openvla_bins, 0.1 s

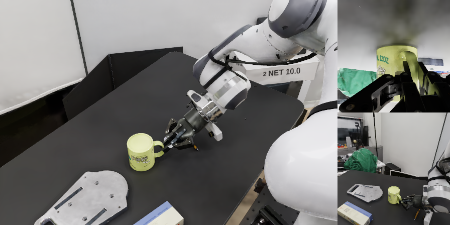R -14 116 1067, -75 66 5, 47 58 -67, 17. Camera 851, 0 -74 -67

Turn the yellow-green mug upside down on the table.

128 128 128 128 128 128 0
